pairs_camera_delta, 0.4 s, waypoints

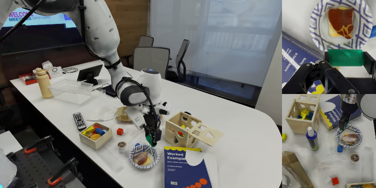R 46 217 789, 2 90 44, -46 -39 80, 60. Camera 669, -1 -90 -44

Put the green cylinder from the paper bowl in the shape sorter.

position x=+117 y=-95 z=+43 rotation rx=+4.2 ry=-4.0 rz=-13.7 grip=-40
